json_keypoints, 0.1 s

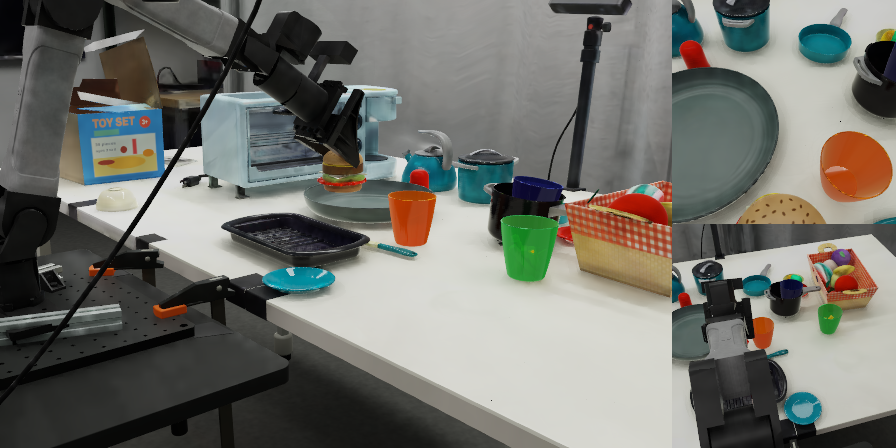R 512 -23 136, 82 -9 -57, -11 -99 1, 59. Camera -220 -892 328, 62 74 -26, 77 -64 0
{"arm": {"points": [414.0, -12.2, 204.4, 516.4, 16.0, 135.8, 507.9, -62.8, 136.5]}}

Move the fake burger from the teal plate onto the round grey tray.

{"arm": {"points": [441.0, 11.0, 202.7, 539.5, 23.9, 132.7, 537.2, -14.3, 132.9]}}
